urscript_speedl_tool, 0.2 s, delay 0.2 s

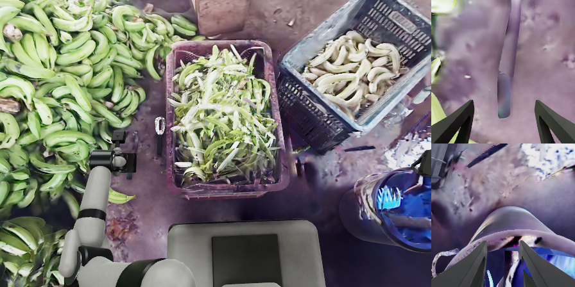R 625 744 170, 7 98 18, 93 1 -37, 32. L -306 960 232, -1 98 21, 100 1 0, 60. Camera 1032, 3 95 31, 100 -3 0

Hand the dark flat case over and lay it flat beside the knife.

speedl(in_tool([0.001, -0.003, 0.001, 0.00, 0.00, 0.00]), a=5) # right
rq_move(165) # right
speedl(in_tool([0.000, 0.000, 0.000, 0.00, 0.00, 0.00]), a=5) # left
rq_move(85) # left
